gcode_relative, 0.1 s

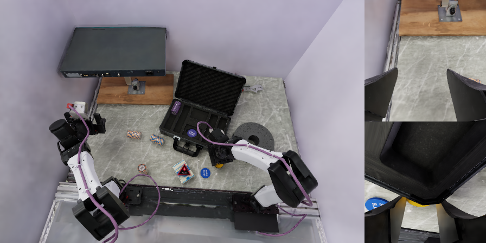R 185 -148 15, 19 5 -98, 29 -96 0, 48. L 287 434 189, 93 2 -36, 3 -100 0, 83. Camera -86 30 956, 46 1 -89, 6 -100 2

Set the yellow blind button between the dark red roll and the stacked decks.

T1 G91 G1 X3.3 Y2.9 Z10.7 A0.5 B-0.7 C0.0 S34.0
T2 G91 G1 X0.0 Y0.0 Z0.0 A0.0 B0.0 C0.0 S83.2
